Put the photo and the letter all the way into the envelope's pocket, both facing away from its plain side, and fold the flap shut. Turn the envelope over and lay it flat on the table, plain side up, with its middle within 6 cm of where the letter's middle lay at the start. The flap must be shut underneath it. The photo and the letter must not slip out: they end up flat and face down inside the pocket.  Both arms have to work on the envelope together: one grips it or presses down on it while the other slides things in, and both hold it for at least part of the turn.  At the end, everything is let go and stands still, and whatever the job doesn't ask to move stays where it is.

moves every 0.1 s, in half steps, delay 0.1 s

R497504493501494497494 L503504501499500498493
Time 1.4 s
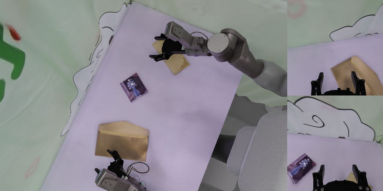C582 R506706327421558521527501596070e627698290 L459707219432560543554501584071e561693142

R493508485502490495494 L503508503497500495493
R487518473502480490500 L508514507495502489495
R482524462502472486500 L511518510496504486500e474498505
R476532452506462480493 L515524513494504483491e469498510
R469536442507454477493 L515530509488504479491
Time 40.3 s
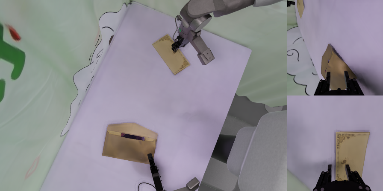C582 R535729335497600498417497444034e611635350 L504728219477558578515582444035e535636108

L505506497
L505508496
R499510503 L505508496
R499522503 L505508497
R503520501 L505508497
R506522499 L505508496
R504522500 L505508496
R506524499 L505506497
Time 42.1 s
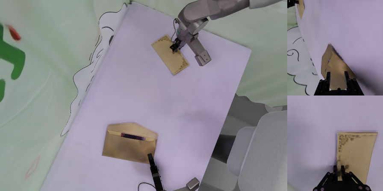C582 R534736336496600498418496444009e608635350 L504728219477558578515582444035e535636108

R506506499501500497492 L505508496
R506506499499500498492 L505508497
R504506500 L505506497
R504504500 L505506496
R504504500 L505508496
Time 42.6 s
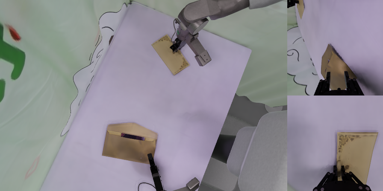C582 R534736336497600498417496444009e608635350 L504728219477558578515582444035e535636108

R504504500 L505508497
R504502500 L505508497
R504502498 L505508496
L505508496
L505508497
L505508497
L505506496
L505508496
L505508497
R500490500 L505508497
R499480498 L505508496
R488448492495494504492 L505508496
R473418488490488511492 L505508496
R450400477482480519492 L505506497
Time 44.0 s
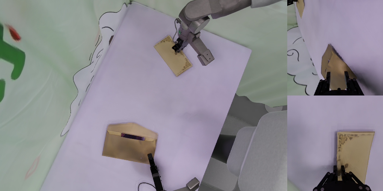C582 R535730333498600494420495440009e608634350 L504728219477558578515582444035e535636108

R441400463477474522492 L505506497
R426422435477474522492 L505508496
R415446416479474521492 L505508496
R410466392476472520492 L505508496
R410474387475474518492 L505508496
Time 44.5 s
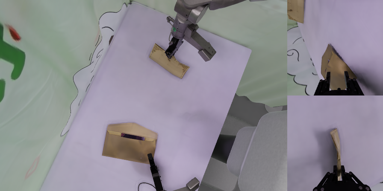C582 R520715315487595471439470427009e603632349 L504728219477558578515582444035e535636108

R411480384477474517492 L505508496
R411480384477472517492 L505508496
R412480382475472518492 L505508496
R412480382475474518492 L505508496
R420482383477474517492 L505508496
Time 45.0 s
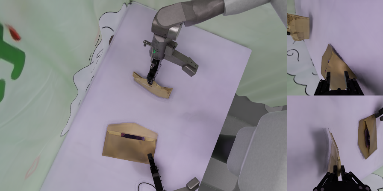C582 R500712287485585449463447423009e584638342 L504728219477558578515582444035e535636108

R425484385477474517492e425548442 L505508496
R444494394476476515492e439552444 L505508496
R460502399475478514492 L505508496
R476506429483484510492 L505508496
R483500448487492506492 L505508496
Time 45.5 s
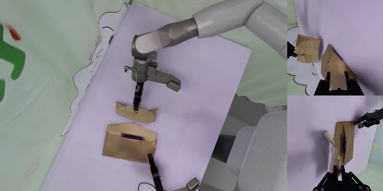C582 R489714263489573433486432428009e571648331 L504728219477558578515582444035e535636108

R487494477493498503492 L505506496
R491488491e492490497 L505508496
R491486500e496486502 L505508497
R492488502 L505508496
R491488500 L505508496
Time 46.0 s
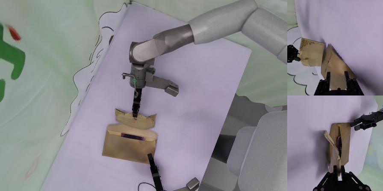C582 R488715260489571431487430430009e568649328 L504728219477558578515582444035e535636108

R491488500 L505508496
R494488501 L505508496
R496492500 L505508496
R496496500 L505508496
L505508496
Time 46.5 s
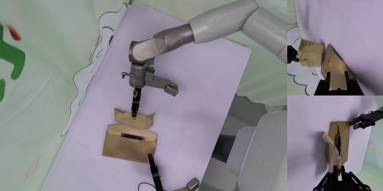C582 R488713260488571430487429430009e568649328 L504728219477558578515582444035e535636108

L505508496
L505508496
L505508496
R500516500 L505508496
R498532501 L505508496
R503554501 L505508496
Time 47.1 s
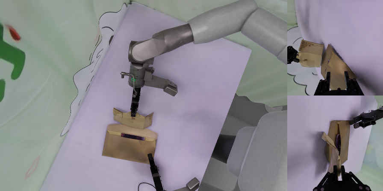C582 R486715260487571430488429430009e568650327 L504728219477558578515582444035e535636108

R505566502 L505506496
R504562494e488508484 L505508496
R503558488e484500483 L505508497
R500544476 L505508496
R495526460 L505508496
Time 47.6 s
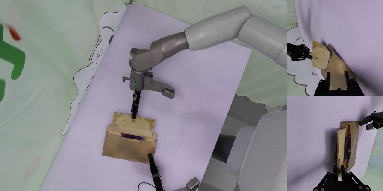C582 R486728258487571430487429430009e565653323 L504728219477558578515582444035e535636108

R495512441 L505508496
R496510444 L505508496
R500506462e484490485 L505508496
R501516473e485490487 L505508496
R500522480 L505508496
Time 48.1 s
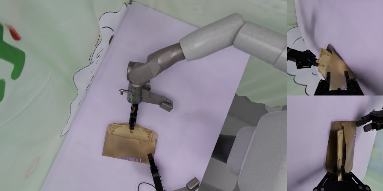C582 R485730247488570430487429431009e561654318 L504728219477558578515582444035e535636108

R500518480 L505506496
R501516482 L505508496
R500516487 L505508497
R502516486 L505508496
R501516488 L505508496
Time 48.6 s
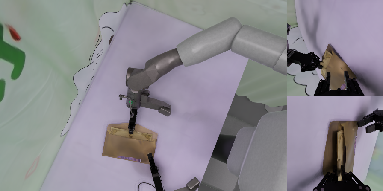C582 R483732243488571430488429431009e559654314 L504728219477558578515582444035e535636108

R502512486e489492490 L505508496
R501510484e490488492 L505508496
R500506491 L505508496
R501504497 L505508496
L505506496
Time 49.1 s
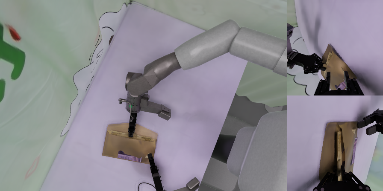C582 R483734239488570430487429431009e558653312 L504728219477558578515582444035e535636108

R501504502 L505506496
R501504502 L505508497
R501504502 L505508497
L505508496
L505508496
L505508496
L505508496
L505508496
L505508496
L505506496
L505506496
R500496500498500501514 L505508497
R501492502496500502507 L505508497
R503490505495500503513 L505508496
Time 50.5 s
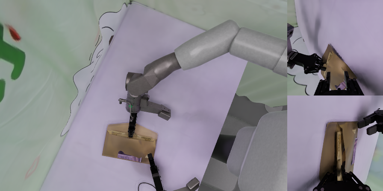C582 R483733240488570429488428431015e558653313 L504728219477558578515582444035e535636108

R502490508496500500508 L505506496
R500490515496500500513 L505506496
R500492520495500503509 L505508497
R499496516496500502505 L505508497
R500500509e497486503 L505508496
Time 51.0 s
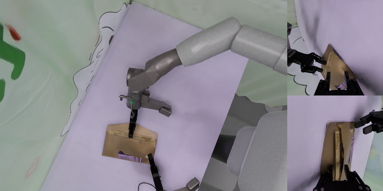C582 R484731242487567426489425434029e558653314 L504728219477558578515582444035e535636108

R498500490e491486495 L505508496
R496502478 L505506496
R497500469 L505506496
R497500470 L505508497
R499500478 L505508497
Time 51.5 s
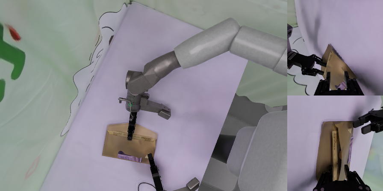C582 R483731238487567427489426434029e557652312 L504728219477558578515582444035e535636108

R499500483 L505508496
R497500484 L505508496
R498500486 L505506496
R499500494494502501493 L505506496
R501502502487502501493 L505508497
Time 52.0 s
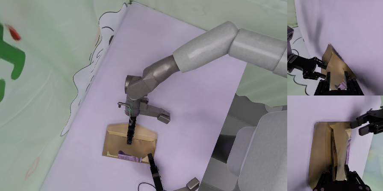C582 R483731234487566426489425435028e556653310 L504728219477558578515582444035e535636108

R502506504487500501487 L505508497
R502508504489500501490 L505508496
R500508500494500501489 L505506496
R503510501497500499493 L505506496
R502506499 L505508497
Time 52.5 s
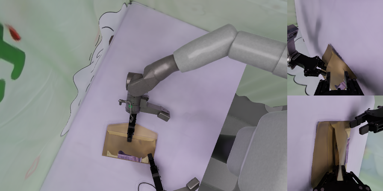C582 R482732235486560421490420441009e557655310 L504728219477558578515582444035e535636108

R504504498e496490500 L505508497
Re496490502 L505508496
R503502501 L505506496
L505506496
L505508497
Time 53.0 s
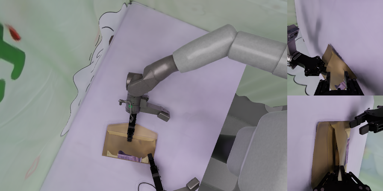C582 R482733235486559421490420442008e556654309 L504728219477558578515582444035e535636108

L505508497
L505508496
L505506496
L505506496
L505508496
L505508497
L505508496
L505508496
L505506496
L506504495
L507500492
L509490482
L511480475
R500498500502500499492 L511470466502498499510
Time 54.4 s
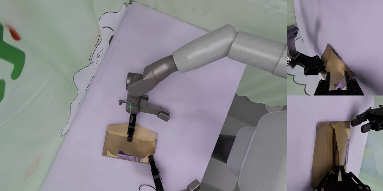C582 R482733235487560421490420441008e556654309 L505727216477559578516581443035e537633107

R500494500502500499492 L511464462502498499510
R500482500501500502494 L504466465510496498507
R499470503499502503494 L495466476519492498500
R493454510500510500494 L481472491527488496500
R487444515500520500495 L472474506534486493500
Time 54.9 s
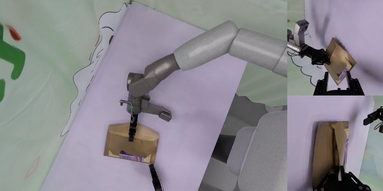C582 R484730235486562422487421440006e559651315 L504717210474548583519587456045e541627105

R485436525501534502495 L466476518539484493500
R485434535502546499500 L464478521541484494500
R490430540501554497500 L463478524543484493500
R489428543502556499500 L463478524543484493500
R492428541502556499497 L466482527537486494500
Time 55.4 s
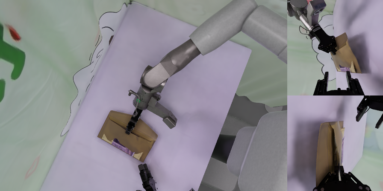C582 R481717245458565437462424447004e568645329 L494710215462516591528596495045e536636108

R491428542502556499497 L469484528532488494500
R491432537502552499497 L475486527524490495500
R490436535502550499497 L480490524517494499500
R491448524500536500497 L489494518509498500500
R493460514501524502497 L492498512
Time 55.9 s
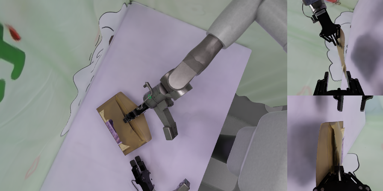C582 R479705255437569464440427467004e575642336 L488707221456500590530594514045e532646112

R493476508501512502497 L494498507
R495484498 L497498503
R495488498 L496496502
R495490498 L498496501
R495490498 L498498501
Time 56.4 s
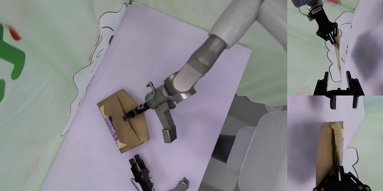C582 R479703256435569468439427469004e575641336 L488707221456500590530594514045e531647113

R496492500 L498498501
R498494501
hold
hold
hold
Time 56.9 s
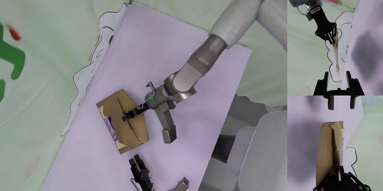C582 R478702256435568467439427469004e575641336 L487707221456500590530594515045e531648114

hold
L490498520
L480498538
L478498548500500500495
L477500546500498500495
L483498534500500500487
L489498523500500500489
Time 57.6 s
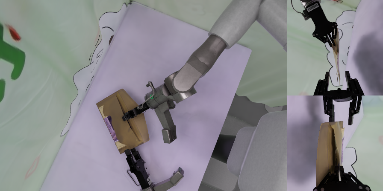C582 R478702256434568468439427469004e575641336 L483706231456500590531594515037e529651117

L493502510500500500477
L500502504500500500482
L500502500500500500489
hold
hold
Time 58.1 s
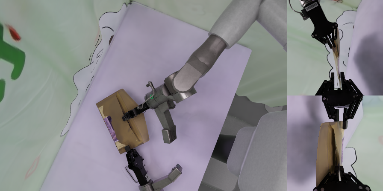C582 R478701256434568467439427469004e575641336 L482707232455500589530594515015e528653118

hold
hold
L502502499500500500485
L502500499500500500485
L502502499500500500490
L502502499500500500490
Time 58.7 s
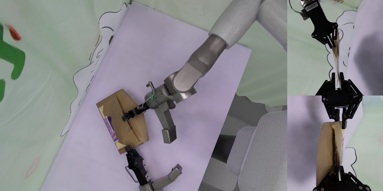C582 R479701256434568467439427469004e575641336 L482706232455499589530594516011e528653118

L502502499500500500490
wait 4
R498502501500500500514
R498500501500500500511
R500500500500500500508
hold
hold
hold
